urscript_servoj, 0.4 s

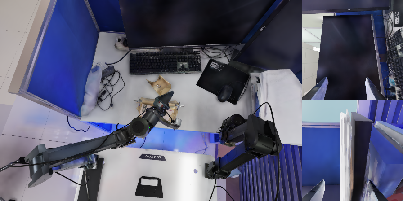R joints -14 111 17 87 70 97, 234 -535 107, 8 -100 -4, -2 4 -100, 55. L joints -62 81 48 33 -28 93, 281 -50 304, 81 -59 -2, -1 3 -100, 55. Camera 71 13 906, 30 1 -96, 8 -100 1
servoj([-0.2368, 1.9426, 0.2991, 1.5203, 1.2147, 1.6957]) # right
rq_move(95) # right
servoj([-1.0863, 1.4213, 0.8433, 0.5778, -0.4806, 1.6264]) # left
rq_move(96) # left

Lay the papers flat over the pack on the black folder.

servoj([-0.2175, 1.8924, 0.3003, 1.4321, 1.2190, 1.7427]) # right
rq_move(91) # right
rq_move(93) # left
